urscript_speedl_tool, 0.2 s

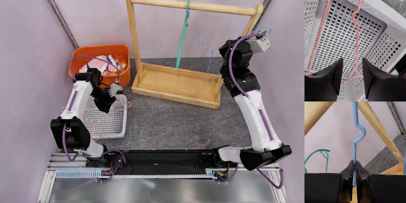R 307 484 558, 43 3 90, 68 64 -35, 4. L -275 792 424, 30 95 3, 49 -12 -86, 34. Camera 956, -3 86 50, 100 3 0

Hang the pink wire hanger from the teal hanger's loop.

speedl(in_tool([-0.010, -0.008, 0.010, -0.04, 0.03, -0.05]), a=5) # right
rq_move(255) # right
speedl(in_tool([-0.003, -0.005, 0.012, -0.02, -0.05, 0.04]), a=5) # left
rq_move(154) # left
